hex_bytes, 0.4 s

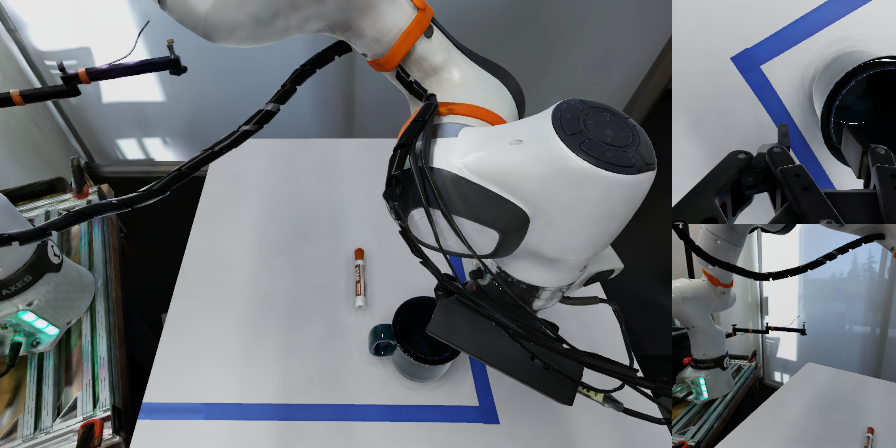R 184 510 219, 3 100 2, -85 1 53, 44. Camera 631, 0 78 63, 100 0 0

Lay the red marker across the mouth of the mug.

7FE7FA8147F88007F07EC
